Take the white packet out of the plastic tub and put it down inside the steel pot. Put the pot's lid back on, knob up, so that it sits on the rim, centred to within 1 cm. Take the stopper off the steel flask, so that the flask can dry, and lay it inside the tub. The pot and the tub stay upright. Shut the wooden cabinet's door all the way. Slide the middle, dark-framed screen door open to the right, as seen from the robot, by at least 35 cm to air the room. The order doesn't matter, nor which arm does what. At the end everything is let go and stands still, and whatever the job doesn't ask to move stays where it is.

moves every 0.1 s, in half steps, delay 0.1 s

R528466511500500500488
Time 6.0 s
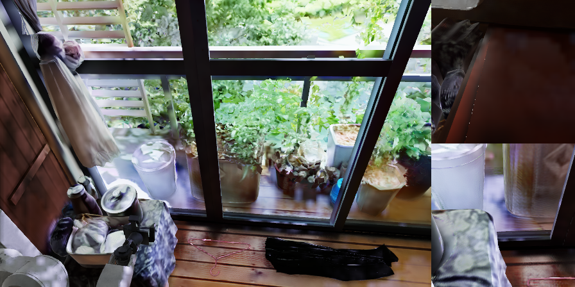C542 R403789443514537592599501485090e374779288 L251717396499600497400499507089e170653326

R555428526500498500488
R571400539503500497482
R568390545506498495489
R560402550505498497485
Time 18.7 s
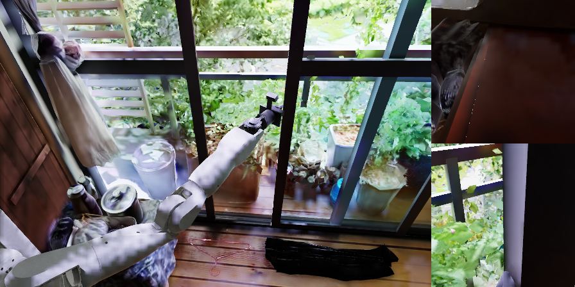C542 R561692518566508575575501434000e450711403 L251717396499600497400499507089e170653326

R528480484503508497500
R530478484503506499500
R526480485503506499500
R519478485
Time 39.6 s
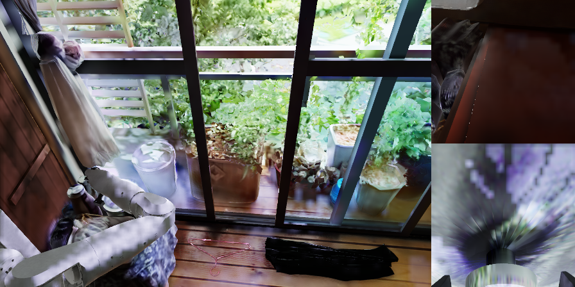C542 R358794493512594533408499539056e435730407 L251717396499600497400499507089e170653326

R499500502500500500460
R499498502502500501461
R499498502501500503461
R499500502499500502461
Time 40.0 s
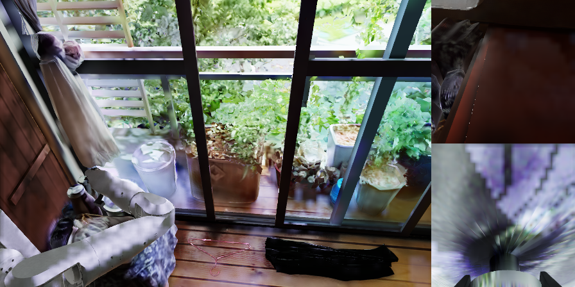C542 R358794493513594532408499539040e434730407 L251717396499600497400499507089e170653326

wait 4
R499490504
R496480505
R498476506
R499470508
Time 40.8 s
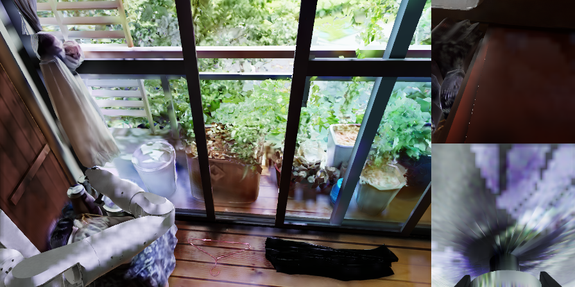C542 R358794492512594531408499539040e434730407 L251717396499600497400499507089e170653326

R500462513
R500460513
R500458515
R498458514
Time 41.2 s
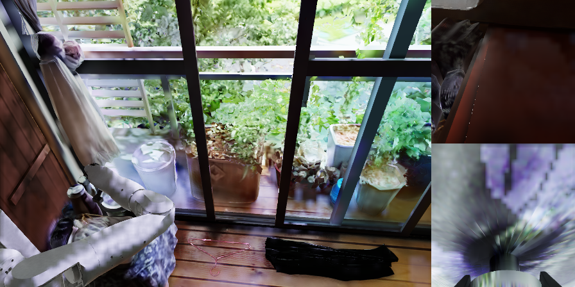C542 R358789494511594531408498539040e435728408 L251717396499600497400499507089e170653326

R500442506
R500428500
R490414486
R480410477
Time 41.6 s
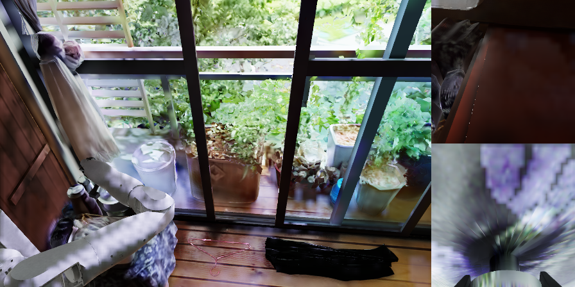C542 R356779494511595530407498538040e435724410 L251717396499600497400499507089e170653326

R461418458
R442428446
R432446455e479458533
R427458473e468452540
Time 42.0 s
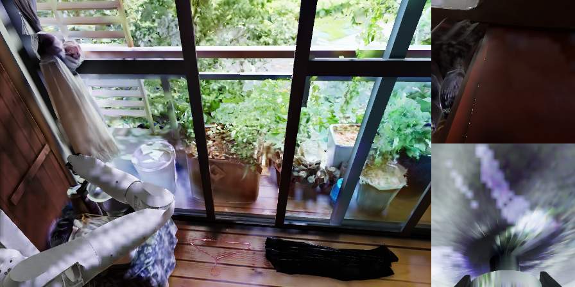C542 R349765485512595530408499539040e434720412 L251717396499600497400499507089e170653326

R430452484
R432458497505500497490
R427476500e445462541
R422486502e440456544
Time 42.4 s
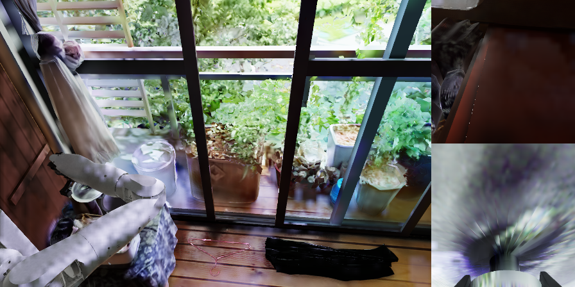C542 R337759482512594531408499538040e428714419 L251717396499600497400499507089e170653326

R454480506
R453478521
R445492522e447470529
R437500526e435468532
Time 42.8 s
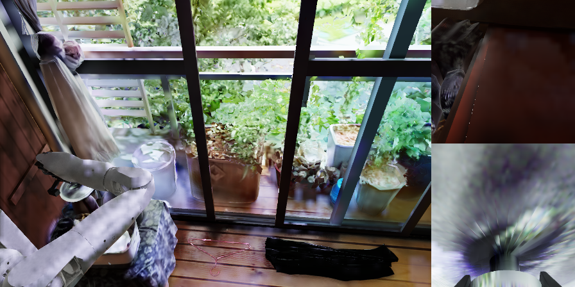C542 R323759484511594531407499538040e416709426 L251717396499600497400499507089e170653326

R430498530
R428504534
R447514529
R472528514
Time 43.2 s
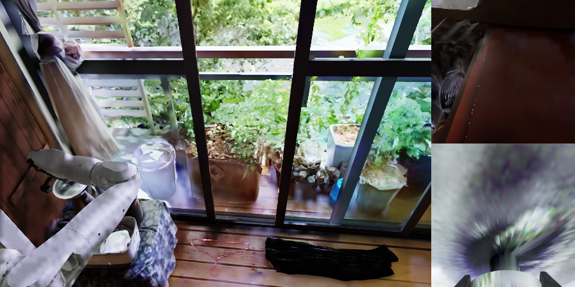C542 R311760489511594531408498538040e405706430 L251717396499600497400499507089e170653326

R491536501
R504534499
R506528500
R504520499
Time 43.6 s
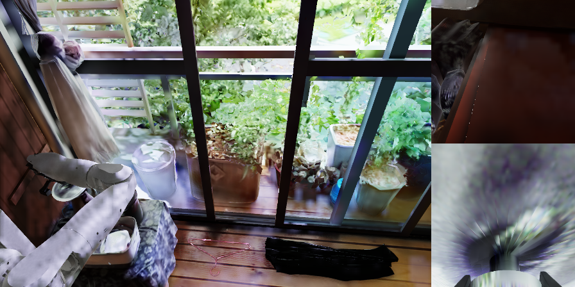C542 R307767490512594531407499538040e400709431 L251717396499600497400499507089e170653326

R503512503
R504510501
R504512501
R504510499
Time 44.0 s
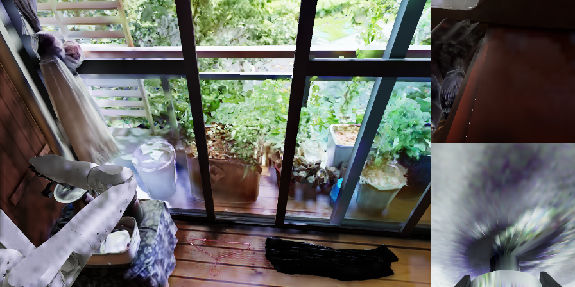C542 R307770491512594531407499538040e400711430 L251717396499600497400499507089e170653326

R504510501
R504512501
R504510501
R504504499
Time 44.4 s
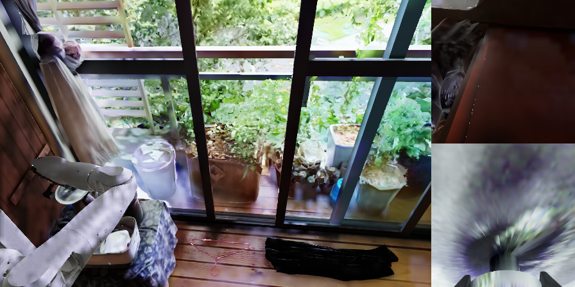C542 R308773491512594531408499538040e400712430 L251717396499600497400499507089e170653326

hold
hold
hold
hold
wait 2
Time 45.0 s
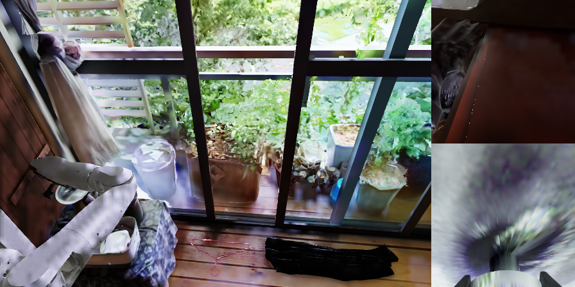C542 R308773491512594532408499538040e400712430 L251717396499600497400499507089e170653326

hold
R500500500500500500523
R500500500500500500523
R500500500500500500521
hold
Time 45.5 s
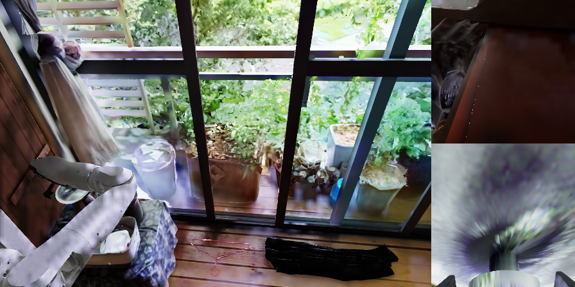C542 R308773491512594532408499538059e400712430 L251717396499600497400499507089e170653326

hold
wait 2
R496478492
R494454486
R490442480
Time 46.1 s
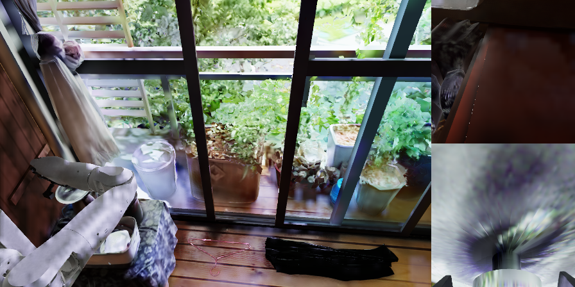C542 R308772490513594531408500538062e400712430 L251717396499600497400499507089e170653326

R488436484
R479454474502500513495
R469470465502498526495
R467486458502496534491
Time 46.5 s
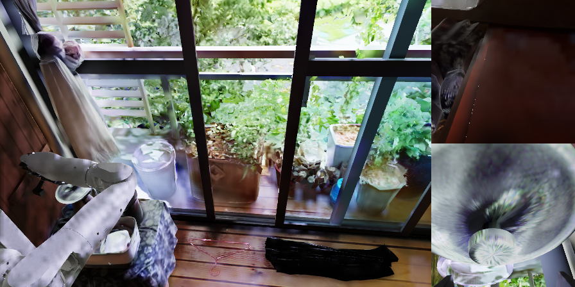C542 R303759485506594533408493538058e401708431 L251717396499600497400499507089e170653326

R468498454499496535494
R468506450499496535492e538534479
R466506449499496535495e534538477
R465504453500496534482
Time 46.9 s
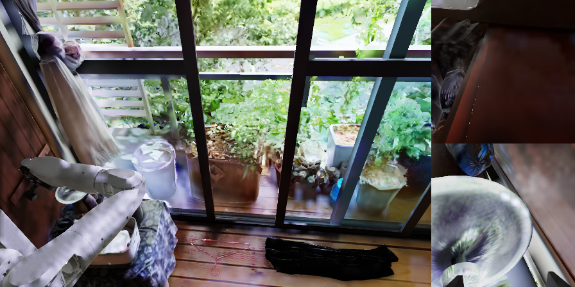C542 R295757476480592534412468534047e409714427 L251717396499600497400499507089e170653326

R462510454499498535485
R465518453500498532478
R470522457498496527486
R474518464497496522493
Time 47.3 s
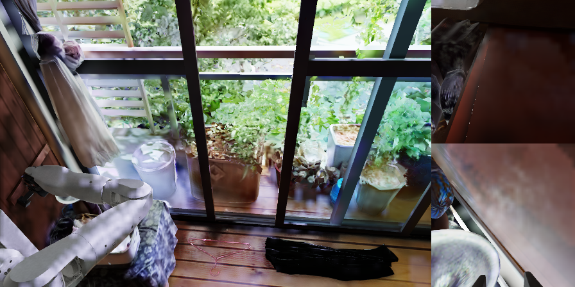C542 R287758468459584535421448533019e414723422 L251717396499600497400499507089e170653326

R487510481500498513500
R488506484501498511485
R485502487501500511485
R489506488501500511500
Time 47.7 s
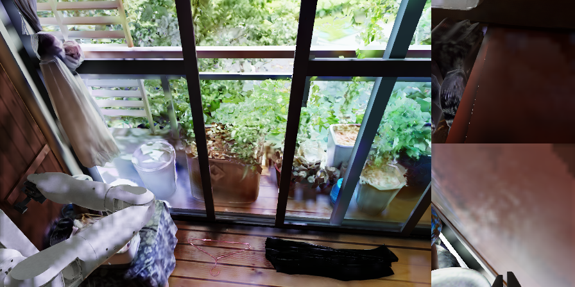C542 R283759464449579534427440531002e415729418 L251717396499600497400499507089e170653326

R490510486499498508500
R492508487499498508500
R491506489499500508500
R489504488501500509500
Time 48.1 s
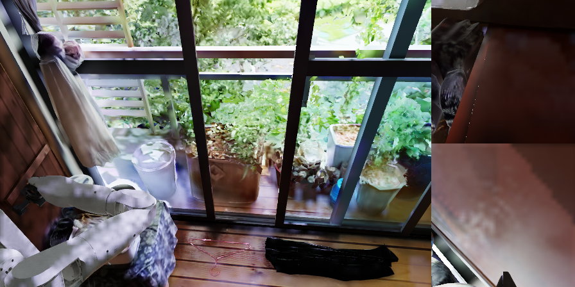C542 R281761462444576534430435531000e415732416 L251717396499600497400499507089e170653326

R492504491499500508500
R497504495
hold
hold
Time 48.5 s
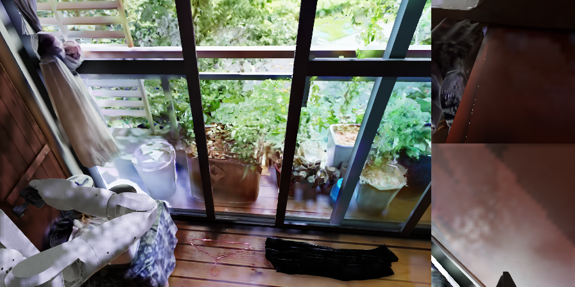C542 R279761460441574534433432531000e416735415 L251717396499600497400499507089e170653326

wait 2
R494500500
R487500500
R487500500
R487502502
R483500501
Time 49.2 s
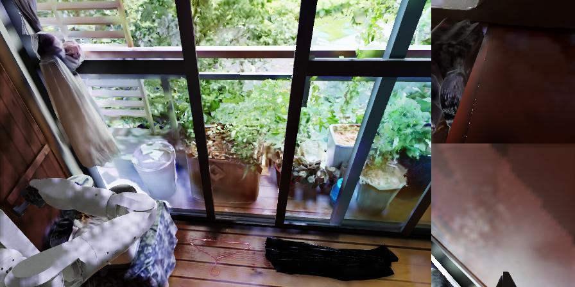C542 R279761461441574534433432531000e415735415 L251717396499600497400499507089e170653326

R485500500
R484500499
R483500501
R485500501
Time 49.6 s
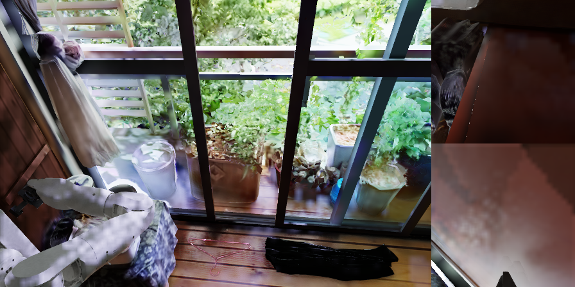C542 R276761461441574534433432532000e413735416 L251717396499600497400499507089e170653326

R485500501
R485500501
R485500501
R485500501
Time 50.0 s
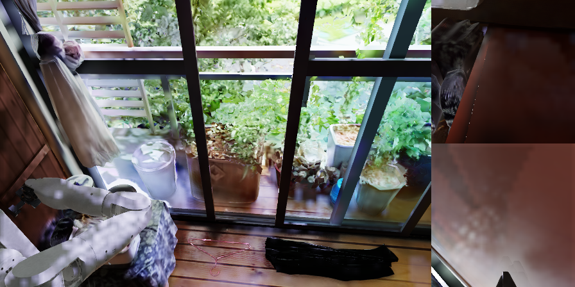C542 R274761462441574533434432532000e411735416 L251717396499600497400499507089e170653326

R500500500
R500500500500500500500
hold
hold
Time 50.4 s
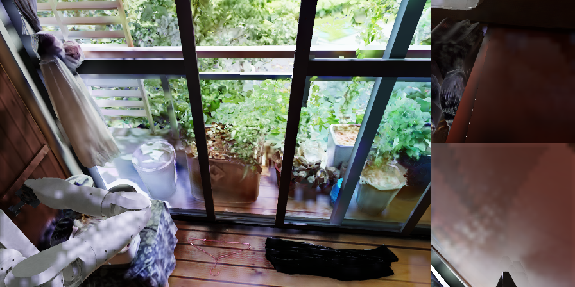C542 R274762462442574533433433532000e410735417 L251717396499600497400499507089e170653326

hold
R529496495
R558494489
R572492485
R580500492497502495514
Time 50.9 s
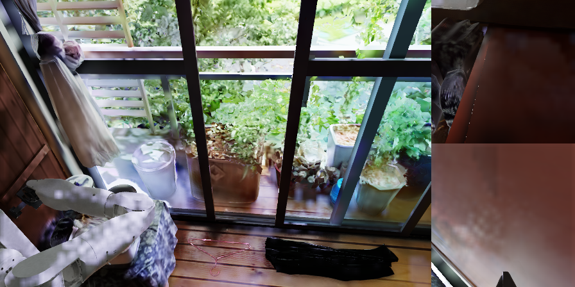C542 R279761459441574533433433531000e415735415 L251717396499600497400499507089e170653326

R578502487496500492507
R568502484494498494505
R567504488489496488509
R571510487485496481511
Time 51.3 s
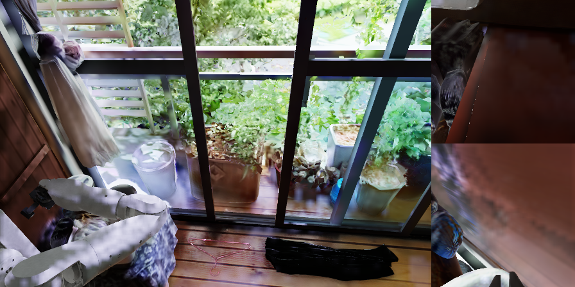C542 R293762456444578529430437534008e427732410 L251717396499600497400499507089e170653326

R559508492489496482507e526486491
R558508489488496484514e525490489
R564514485485496481513
R558516483486496483507
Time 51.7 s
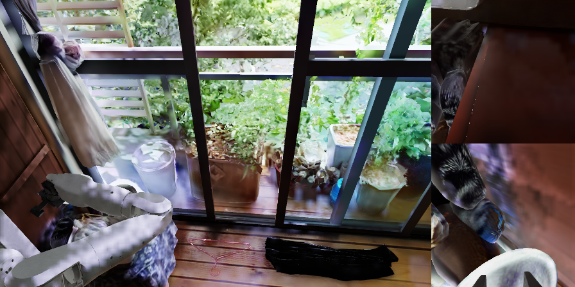C542 R306763454454587520422450537025e432729409 L251717396499600497400499507089e170653326

R561512488487496481513
R566512485485494481513
R557508491488496484507
R559512492486498483513
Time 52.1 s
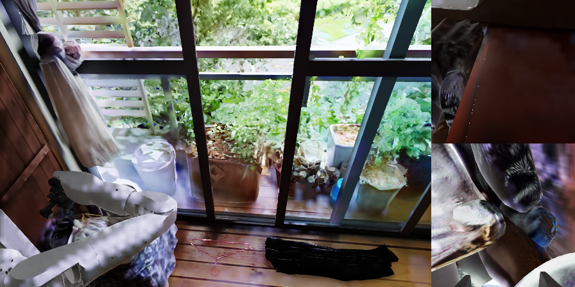C542 R318766451466594509415465539040e437725408 L251717396499600497400499507089e170653326

R567516486484496478513
R558512489487496481507
R560510490488496484514
R567512488485496481513
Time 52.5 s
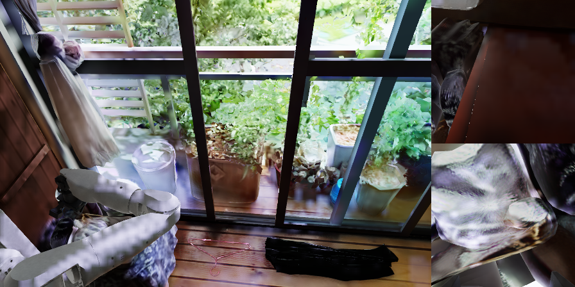C542 R330769448479598498410481539055e441722406 L251717396499600497400499507089e170653326

R561514488487496481507
R559512492487496481513
R559512487485496483513e518458504
R556512488486496483507e519452506
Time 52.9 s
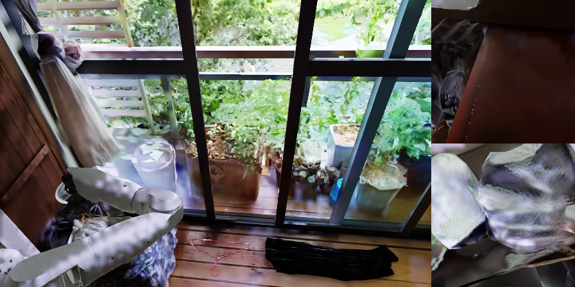C542 R342772444492599487407498537073e444719405 L251717396499600497400499507089e170653326

R537498503497498491500
R529492507498500493513
R528502496494498492513
R527506494492498491507e505474506
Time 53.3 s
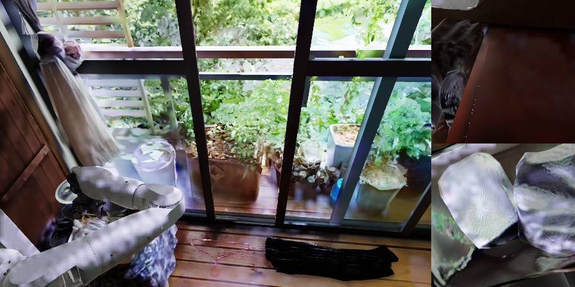C542 R349773443500598482407506536086e447713406 L251717396499600497400499507089e170653326

R525508493494498492500e506472506
R520498502498498493500
R515494507
R515500499497500495500
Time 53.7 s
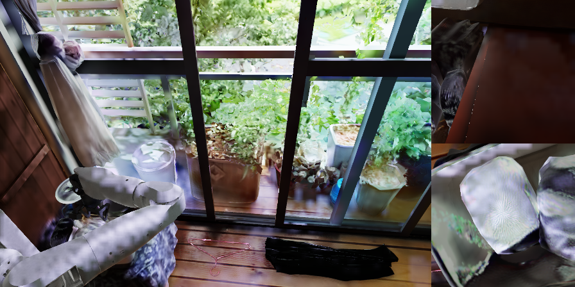C542 R354775442505597478407513534089e447709406 L251717396499600497400499507089e170653326

R518502497495498494500
R516504497495498494500
R511504497
R504500499e501486503
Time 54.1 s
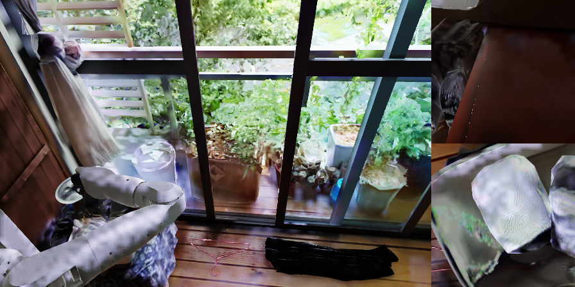C542 R357775441508597476407516533089e448709406 L251717396499600497400499507089e170653326

Re501486503
R501496503
hold
hold
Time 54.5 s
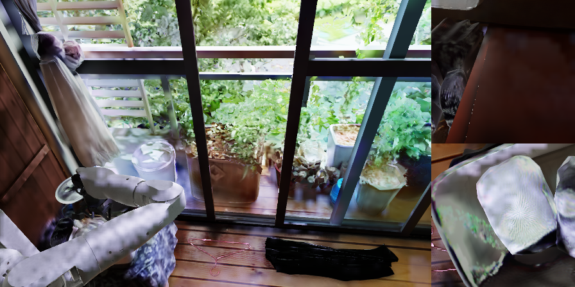C542 R357775441509596475407518533089e448708406 L251717396499600497400499507089e170653326

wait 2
R499530502496488505500
R501560504493476510500
R504550501494484506500
R506556494492484506500
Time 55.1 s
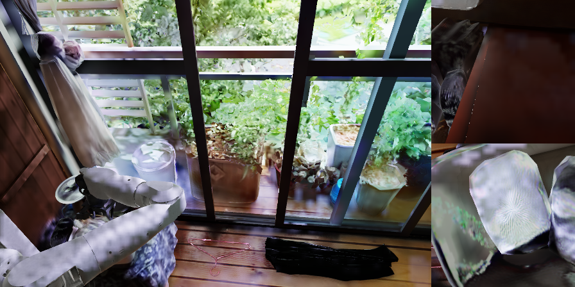C542 R358781443507596474404514524089e448710406 L251717396499600497400499507089e170653326

R499564497493474510500
R501546503496484507500e492540491
R503552497494484506500e492548487
R500566494490474512500
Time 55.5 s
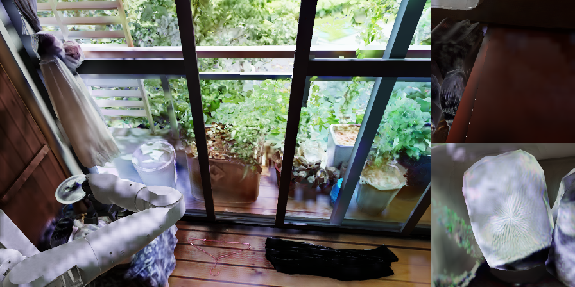C542 R358790443506596472401509510089e447715405 L251717396499600497400499507089e170653326

R504552499494484506500
R501552496494484506500
R499558497493478508500
R501546503494484505500e485536493
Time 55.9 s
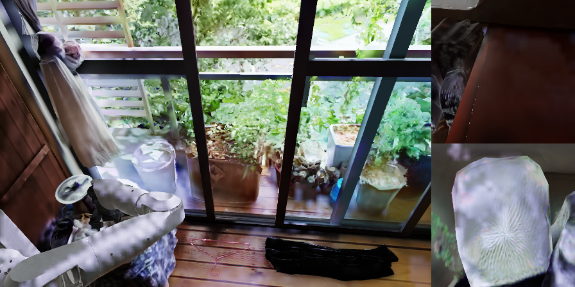C542 R359801443504595468400502495089e445722403 L251717396499600497400499507089e170653326

R501544492495492503500e489538488
R498544487497496503500
R501540492
R500524494498498499500
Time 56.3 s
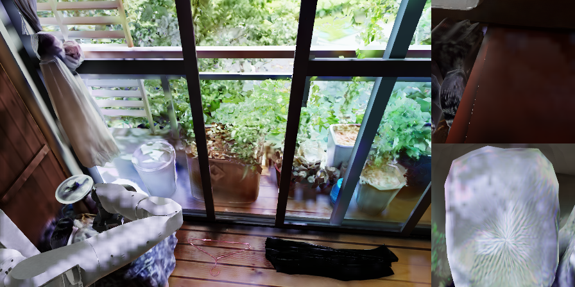C542 R359809443503594467401500489089e443727402 L251717396499600497400499507089e170653326

R500520494
R499518496
R500520494
R500520494e497520491
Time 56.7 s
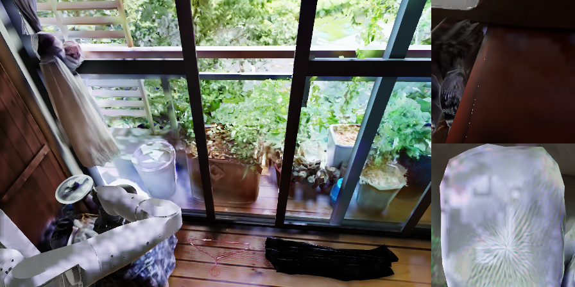C542 R360812443504594466401500488089e442729401 L251717396499600497400499507089e170653326

R500520494e495520490
R499520491
R500516494
R501510496
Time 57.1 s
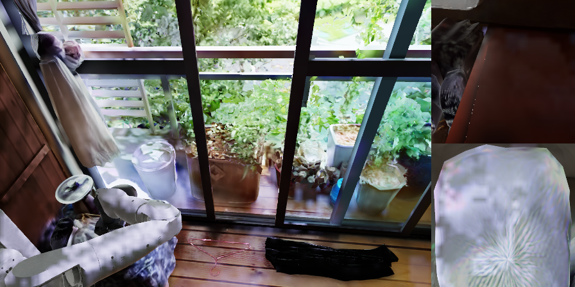C542 R360816442504594466401500488089e441732400 L251717396499600497400499507089e170653326

R499504497
hold
hold
R499514496
R498524493
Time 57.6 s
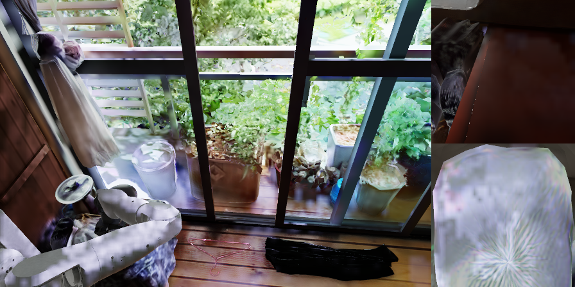C542 R360816442504594466401500488089e441733399 L251717396499600497400499507089e170653326

R499530491
R497532491
R498520493
R499518491
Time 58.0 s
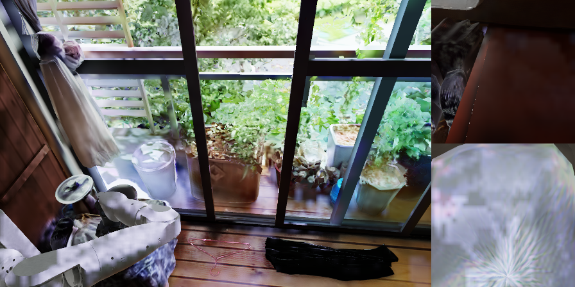C542 R359821441504594466401500488089e440735399 L251717396499600497400499507089e170653326

R497518495
R497518495e493520489
R500512494e495518488
R499514491
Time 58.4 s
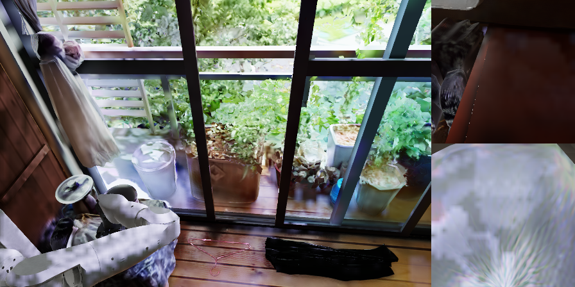C542 R359824440503594466401499488089e439737398 L251717396499600497400499507089e170653326

R500516494
R501516496
R497516495
R497510495500500500492
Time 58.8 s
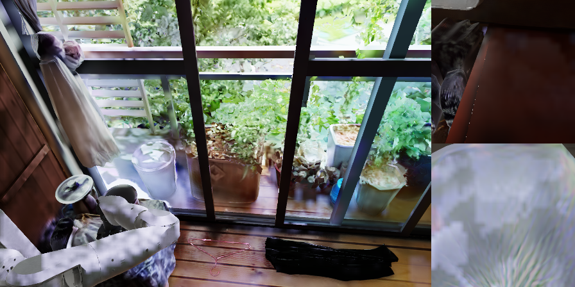C542 R359827440504594466401500488089e439739397 L251717396499600497400499507089e170653326

R499504497500500500492
R499502497500500500485
R501502498500500500485
R501502498500500500485
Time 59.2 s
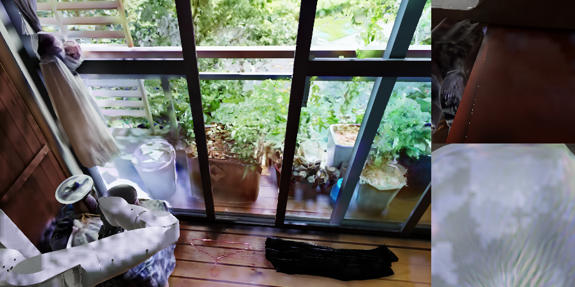C542 R359827440504594466401500488072e438740396 L251717396499600497400499507089e170653326

R501500498500500500485
R500500500500500500485
R500500500500500500485
R500500500500500500492
